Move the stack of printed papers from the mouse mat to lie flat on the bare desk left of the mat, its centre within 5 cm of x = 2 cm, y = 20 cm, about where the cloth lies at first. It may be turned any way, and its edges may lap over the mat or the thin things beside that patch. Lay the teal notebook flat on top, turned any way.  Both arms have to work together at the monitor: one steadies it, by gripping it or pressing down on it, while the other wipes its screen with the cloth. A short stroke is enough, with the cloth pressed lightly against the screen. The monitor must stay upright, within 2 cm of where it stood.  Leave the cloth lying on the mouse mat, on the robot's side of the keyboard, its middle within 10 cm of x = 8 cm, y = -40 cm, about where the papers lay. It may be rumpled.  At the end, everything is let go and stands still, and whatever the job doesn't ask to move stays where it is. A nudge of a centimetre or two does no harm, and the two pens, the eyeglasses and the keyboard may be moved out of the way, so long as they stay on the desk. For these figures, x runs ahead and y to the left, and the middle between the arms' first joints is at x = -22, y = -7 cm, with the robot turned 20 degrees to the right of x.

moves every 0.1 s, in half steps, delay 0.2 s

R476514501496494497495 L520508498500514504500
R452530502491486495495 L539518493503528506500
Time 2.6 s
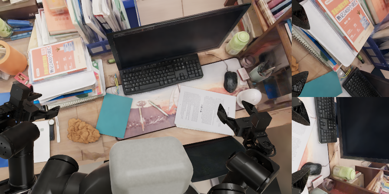C578 R587722295488557582599502513093e559714179 L395725297530583547585499447093e391700197

R418550502485476492487 L567532486503544508491
R401564500480472488489 L580538482503552510491e495478462
R387570499476468489483e565486504 L588542481503558512487e478466466
R385570500476468489488e568490526 L586542478504560514491
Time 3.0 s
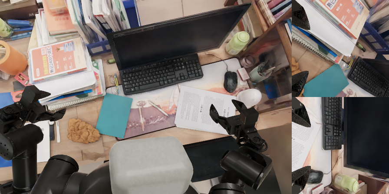C578 R574730295482564574596497526082e564713178 L407730296538583540567506426087e392699194

R386566504480466488483 L588544477503560512489
R386566504480466488488 L586546480503558512492
R390568503478468487483 L586546480503558512489
R390564505480468486488 L586544480502560514492e451474546
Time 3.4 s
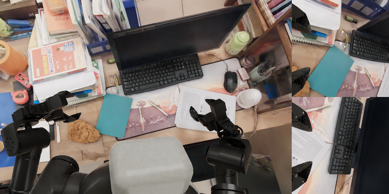C578 R554743295474575560589495544066e574711184 L422736293543586528534514407076e388695192

R388562505480466488483 L586544480502560514489e449474563
R390564503480468488488 L586542482504562514492
R394564505480468486483 L586544482503560512489
R390564505480468486488 L586542482506560513492
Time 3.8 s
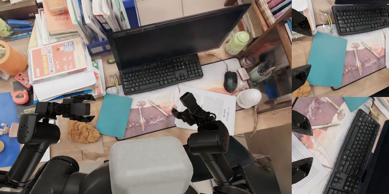C578 R533756295470586542577496563048e578712202 L439745289544589512492518402065e380691202

R412552503485474490488 L586542482506560513489
R438536501489482491493 L588542481504562514493
R474518503495492495500 L585542484504562514489
R488506501 L587540487505560511492
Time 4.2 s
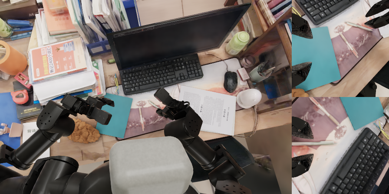C578 R514768296471593524563500578032e570713218 L458754286536593497446518418052e378691223

L589540487505560511489
L591538487503560512492
L591538487505560511489
L591538489505558511492e587524588
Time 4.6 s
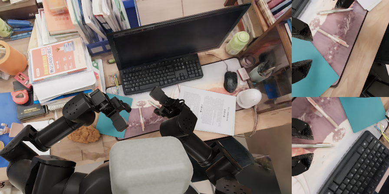C578 R512769296471593523562500579031e568713220 L475762282523596487415514450040e389699240

Re485506490 L571530489503546510492e567508574
Re482508488 L550522496503534508500
R496502497 L522512497502516504500
L508504499
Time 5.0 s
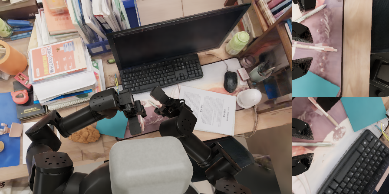C578 R512769296471593524562499579031e567714220 L488768281513598484403510478032e402703252

hold
hold
hold
hold
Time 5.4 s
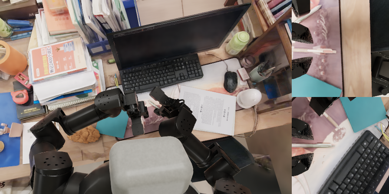C578 R512769296471593523562500579031e567714219 L490769280512598484402509482030e405704254

hold
hold
hold
R501524494 L501524506
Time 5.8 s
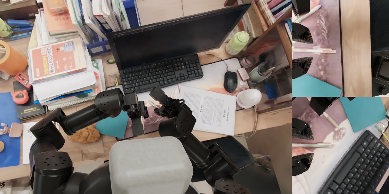C578 R512769296471593523562500579031e566714219 L490769280512598484402509482030e405704254

R505548489 L501548510
R504548485 L497546506
R503530492 L498528500
R500518498 L500518500e499492512
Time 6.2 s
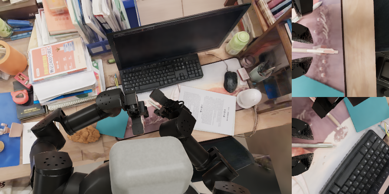C578 R512776295471593523562499579031e564716214 L490775282512598485402509482030e405704255

R500518498e482506484 L500516500e497492512
R500518498e482506484 L496516502
R500518496 L498518500
R502512498 L498514500
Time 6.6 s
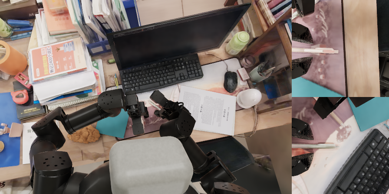C578 R512779295471593524562499579030e562717212 L490778282512598485402509483030e406703256

R503510494 L494512499
R505510491 L494512497
R505510491 L494512497
R505510491 L494512497
